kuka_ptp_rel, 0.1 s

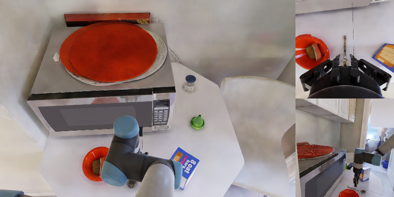R joints -182 -75 129 -143 -90 -11, 446 118 67, 0 0 -100, 16 -99 0, 33. Camera 129 -9 912, 61 11 -78, 18 -98 -1

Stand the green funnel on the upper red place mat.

GRIP(32.6)
